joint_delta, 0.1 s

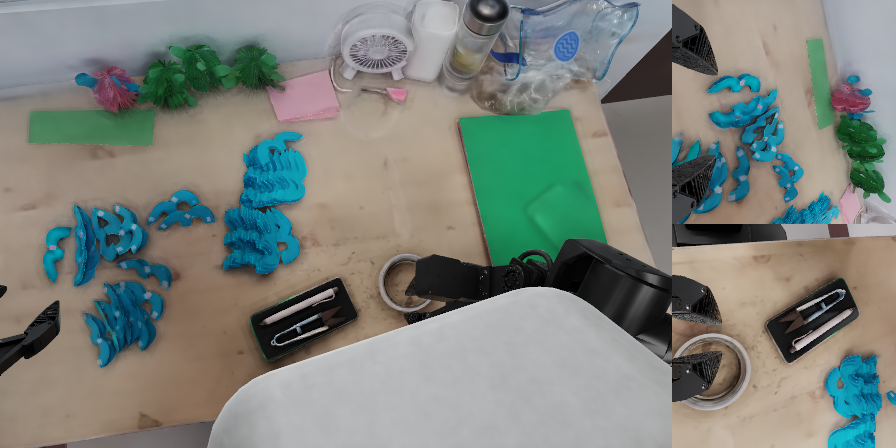R joints -9 -54 50 -135 -8 57 34, 238 -86 70, 6 48 -87, 99 -16 -2, 26. L joints 35 14 43 -118 -2 33 -58, 282 467 111, 68 -23 -70, -32 -95 1, 79. Camera 151 34 920, 25 -2 -97, -6 -100 0

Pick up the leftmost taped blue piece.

R479457418532442402564512 L431590417528458656540467
